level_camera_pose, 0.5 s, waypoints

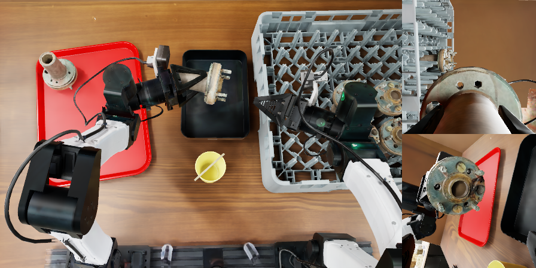R 140 683 283, -87 24 44, 38 89 26, 95. L 1 692 345, 96 2 29, 2 -100 2, 46. Camera 909, 0 95 30, 100 0 0
R535671321413524544538589526095 L500673336596502529502400502046

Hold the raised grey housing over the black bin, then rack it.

R525674321405509530511599506095 L500675335595502530501400503000
